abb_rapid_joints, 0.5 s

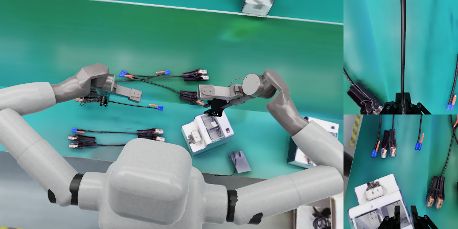R joints 103 68 -103 -113 40 28 66, 340 -150 217, -6 50 -86, 99 12 1, 17. L joints -108 50 129 -109 -22 48 -57, 384 265 81, 4 14 -99, -100 6 -3, 6. Camera -16 -40 1217, 31 2 -95, 10 -99 1
T_ROB_R: MoveAbsJ [102.8,68.3,-102.8,-113.3,40.4,28.1,66.0], vmax, fine, tool0;
T_ROB_R: g_MoveTo 17.4;
T_ROB_L: MoveAbsJ [-107.8,50.1,128.8,-109.1,-21.8,48.0,-56.5], vmax, fine, tool0;
T_ROB_L: g_MoveTo 5.5;

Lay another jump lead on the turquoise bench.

T_ROB_R: g_MoveTo 17.7;
T_ROB_L: MoveAbsJ [-101.2,56.1,126.8,-121.5,-22.5,61.8,-47.9], vmax, fine, tool0;
T_ROB_L: g_MoveTo 0.0;
